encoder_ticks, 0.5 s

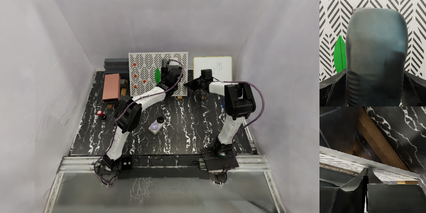R joints 2 108 62 3 -17 80, 478 -205 84, 70 32 -64, -61 -19 -77, 0. L joints -48 128 105 7 -42 -10, 493 -84 192, 97 -9 -21, -9 -100 -2, 69. Camera -150 46 852, 52 -4 -86, -11 -99 -2
2068,3276,2758,2084,1854,2963,0,1499,3510,3241,2131,1575,1939,69

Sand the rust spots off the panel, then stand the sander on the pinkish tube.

2071,3298,2774,2107,1879,2965,0,1517,3577,3308,2104,1591,1935,28
